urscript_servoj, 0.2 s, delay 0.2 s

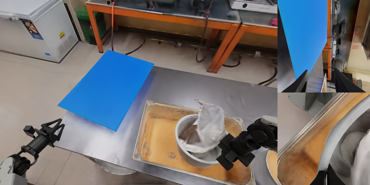R joints -43 -84 79 133 7 -14 67, 260 -275 227, -20 17 -96, 83 55 -8, 3. L joints -37 27 25 -109 120 35 -5, 415 435 214, 89 -38 -26, 24 -11 96, 38. Torso joints -107. Base. Head 0 55. Camera 161 59 832, 57 0 -82, 0 -100 -1
servoj([-0.7468, -1.4708, 1.3728, 2.3136, 0.1247, -0.2363, 1.1641]) # right
rq_move(245) # right
servoj([-0.6408, 0.4724, 0.4368, -1.9017, 2.0968, 0.6142, -0.0935]) # left
rq_move(147) # left
set_torso([-0.107])
set_base([0.000, 0.000, 0.0000])
set_head([0.0008, 0.9674])

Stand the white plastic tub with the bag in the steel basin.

servoj([-0.5604, -1.3954, 1.2767, 2.2116, 0.2187, -0.2122, 1.1024]) # right
rq_move(255) # right
rq_move(142) # left
set_base([0.000, 0.000, -0.0003])
set_head([0.0000, 0.9695])
